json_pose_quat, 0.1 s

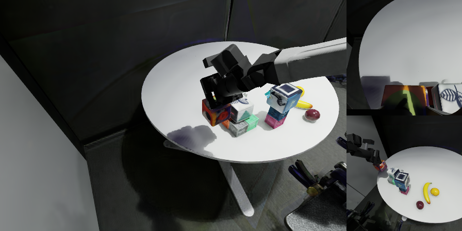R 548 231 195, 72 -3 -69, -3 -100 1, 63. Camera 150 541 654, 66 -23 -72, -42 -90 -9
{"arm": {"position": [0.548, 0.231, 0.195], "rotation": [0.009, 0.919, -0.010, 0.394], "gripper": 0.063}}

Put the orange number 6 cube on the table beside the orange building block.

{"arm": {"position": [0.549, 0.242, 0.174], "rotation": [0.011, 0.917, -0.014, 0.398], "gripper": 0.058}}
